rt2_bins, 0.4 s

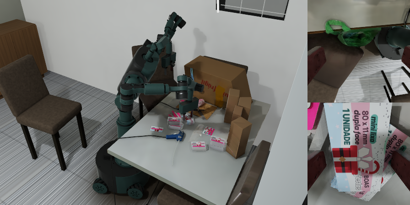R 544 -30 28, 0 0 -100, 73 68 0, 64. L 349 308 219, 2 -2 -100, -45 -89 1, 78. Base. Head -8 63. Camera 578 -1673 1271, -14 81 -56, 98 18 0

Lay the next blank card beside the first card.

0 128 128 128 128 128 129 118 128 128 128 128 128 128 24 128 128 128 128 128
